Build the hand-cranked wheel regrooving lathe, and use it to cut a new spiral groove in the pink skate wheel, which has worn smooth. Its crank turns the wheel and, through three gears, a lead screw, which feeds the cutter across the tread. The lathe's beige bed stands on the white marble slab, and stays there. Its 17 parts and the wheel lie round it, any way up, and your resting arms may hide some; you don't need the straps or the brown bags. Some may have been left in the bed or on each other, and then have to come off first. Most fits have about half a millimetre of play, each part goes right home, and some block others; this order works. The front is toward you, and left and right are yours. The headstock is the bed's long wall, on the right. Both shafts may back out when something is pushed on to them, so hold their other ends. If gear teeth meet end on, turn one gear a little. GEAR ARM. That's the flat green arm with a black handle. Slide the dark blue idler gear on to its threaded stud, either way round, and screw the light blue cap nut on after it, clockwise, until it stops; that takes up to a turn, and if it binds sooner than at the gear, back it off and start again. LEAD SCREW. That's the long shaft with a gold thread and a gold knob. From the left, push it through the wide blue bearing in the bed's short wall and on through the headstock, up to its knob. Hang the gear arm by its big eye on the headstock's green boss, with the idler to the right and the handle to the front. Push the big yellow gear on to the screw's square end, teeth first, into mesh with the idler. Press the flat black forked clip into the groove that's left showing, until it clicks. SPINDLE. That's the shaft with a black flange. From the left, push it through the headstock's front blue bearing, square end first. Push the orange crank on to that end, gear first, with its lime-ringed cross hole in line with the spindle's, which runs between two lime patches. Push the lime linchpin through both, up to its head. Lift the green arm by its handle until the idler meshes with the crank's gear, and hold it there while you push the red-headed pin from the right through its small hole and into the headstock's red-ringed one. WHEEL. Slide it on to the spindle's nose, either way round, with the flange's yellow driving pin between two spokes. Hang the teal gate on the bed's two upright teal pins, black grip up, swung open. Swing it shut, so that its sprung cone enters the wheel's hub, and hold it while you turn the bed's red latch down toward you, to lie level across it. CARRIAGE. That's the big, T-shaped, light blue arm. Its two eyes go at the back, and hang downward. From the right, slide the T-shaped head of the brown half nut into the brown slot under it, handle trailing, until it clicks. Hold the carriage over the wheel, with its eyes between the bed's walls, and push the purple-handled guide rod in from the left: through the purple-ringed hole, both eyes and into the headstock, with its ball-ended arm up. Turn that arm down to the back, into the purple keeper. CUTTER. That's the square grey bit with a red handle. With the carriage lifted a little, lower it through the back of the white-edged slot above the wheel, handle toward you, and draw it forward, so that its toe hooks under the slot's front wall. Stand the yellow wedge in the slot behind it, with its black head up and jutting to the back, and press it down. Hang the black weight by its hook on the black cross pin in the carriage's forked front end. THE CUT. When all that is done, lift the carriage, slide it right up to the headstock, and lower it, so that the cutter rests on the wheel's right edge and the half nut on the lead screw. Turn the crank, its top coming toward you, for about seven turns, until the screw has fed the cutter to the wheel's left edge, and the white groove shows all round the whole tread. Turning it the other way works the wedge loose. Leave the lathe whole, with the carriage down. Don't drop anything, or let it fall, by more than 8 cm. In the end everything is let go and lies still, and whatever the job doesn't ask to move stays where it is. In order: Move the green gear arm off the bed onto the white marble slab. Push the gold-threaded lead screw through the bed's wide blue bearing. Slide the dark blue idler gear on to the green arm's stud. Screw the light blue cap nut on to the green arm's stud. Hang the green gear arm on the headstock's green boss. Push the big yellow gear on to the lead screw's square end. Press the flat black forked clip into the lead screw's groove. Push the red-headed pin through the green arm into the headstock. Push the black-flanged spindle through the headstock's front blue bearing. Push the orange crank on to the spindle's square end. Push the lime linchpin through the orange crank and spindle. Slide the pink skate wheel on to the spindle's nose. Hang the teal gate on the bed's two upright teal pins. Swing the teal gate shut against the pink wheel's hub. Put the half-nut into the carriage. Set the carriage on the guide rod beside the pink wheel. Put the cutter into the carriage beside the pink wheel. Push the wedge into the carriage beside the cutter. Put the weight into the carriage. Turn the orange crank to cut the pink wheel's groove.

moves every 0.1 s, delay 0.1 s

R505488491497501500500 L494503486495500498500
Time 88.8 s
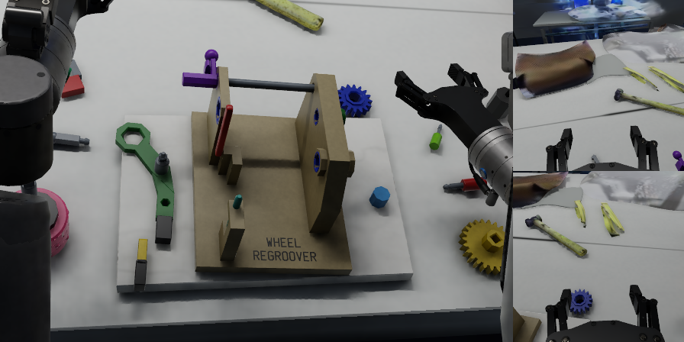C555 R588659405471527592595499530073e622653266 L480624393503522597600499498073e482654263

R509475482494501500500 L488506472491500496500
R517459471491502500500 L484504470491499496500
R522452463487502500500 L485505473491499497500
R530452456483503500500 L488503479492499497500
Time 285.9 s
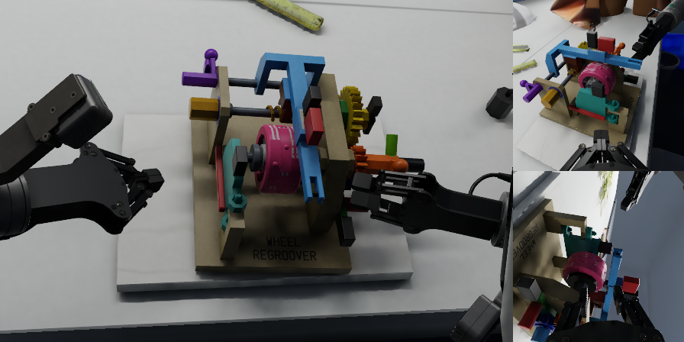C555 R560653352407525528470405488039e674595291 L509649347582534546549500413000e425585253

R558510525515499470500
R558512533514500472500
R556513537514500473500
R554514540513500474500
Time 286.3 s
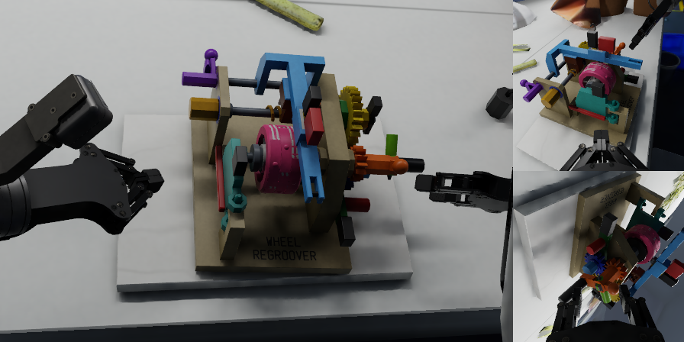C555 R584660361425557535434431470047e678587283 L509650347582534546549500413000e425585253

R552514542512500475500
R550514543512500476500
R548514544512500476500
R546515546513500474500
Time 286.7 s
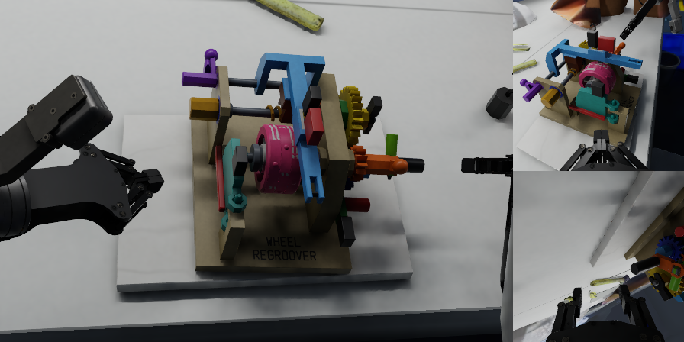C555 R605667377450573546415466461047e677587285 L509650347582534546549500413000e425585253

R543515546514499472500e492514518
R539517547509499481500e489517521
R537521548503500492500
R536520551500501498500
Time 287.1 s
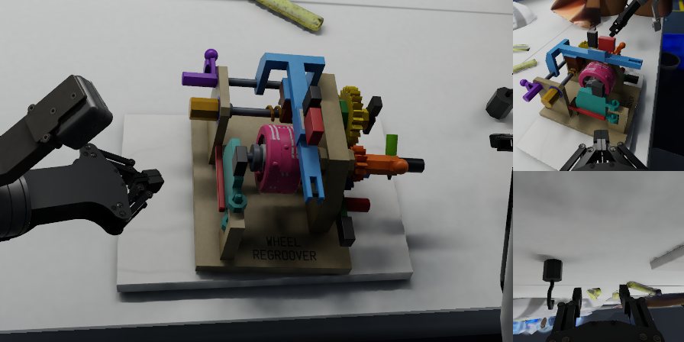C555 R623674396472577557410500456047e674591293 L509650347582534546549500413000e425585253

R530517552
R519512544
R510509534
R503504518
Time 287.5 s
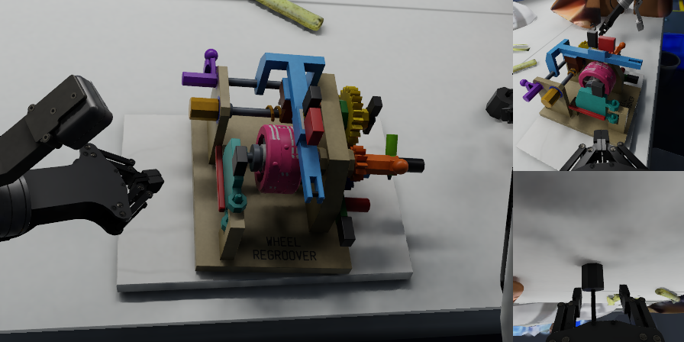C555 R633681414473578557410500457047e666597304 L509650347582534546549500413000e425585253

R501500507
R501498501
hold
hold
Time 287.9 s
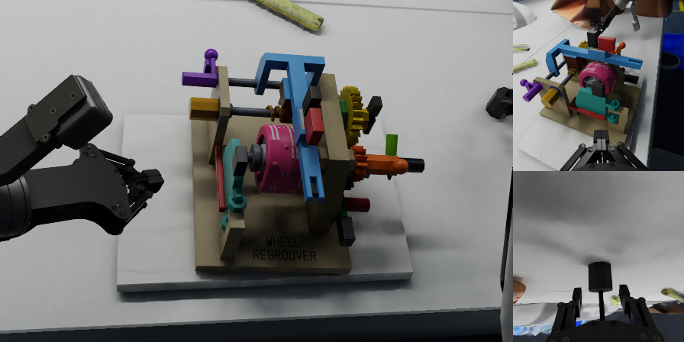C555 R633681417473577557410501457047e663598307 L509650347582534546549500413000e425585253

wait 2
R497507505500500501500
R495514510
R494518510
R496517508500501500500
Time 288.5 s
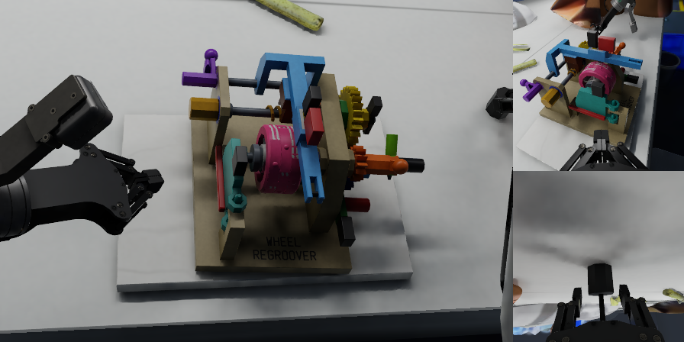C555 R632684420473577558410500457047e661599309 L509650347582534546549500413000e425585253

R498510504500501500460
R499505500499501500460
R501502500499501500464
R501502500500500500468
